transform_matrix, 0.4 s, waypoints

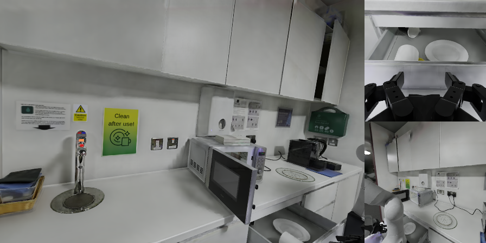R 39 308 -54, 85 0 -53, 0 -100 1, 70. Camera -194 1327 489, 84 -53 -10, -52 -85 10
matrix: 0.527 0.005 0.850 0.039 0.009 -1.000 0.000 0.308 0.850 0.008 -0.527 -0.054; gripper: 0.070

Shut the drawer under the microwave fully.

matrix: 0.525 0.004 0.851 0.040 0.009 -1.000 -0.001 0.307 0.851 0.009 -0.525 -0.073
